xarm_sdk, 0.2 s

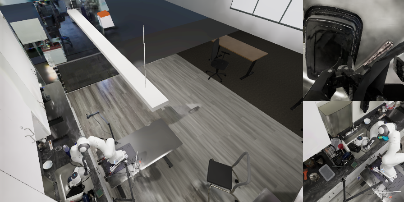R 511 85 138, 13 6 -99, -64 77 -4, 68. Camera 81 1093 2381, -38 -58 -72, -84 54 0
arm.set_servo_cartesian([510.9, 85.2, 138.1, -177.9, 8.1, -139.7])
arm.set_gripper_position(654)

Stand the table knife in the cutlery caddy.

arm.set_servo_cartesian([525.0, 100.0, 133.2, -180.5, 10.6, -134.8])
arm.set_gripper_position(656)
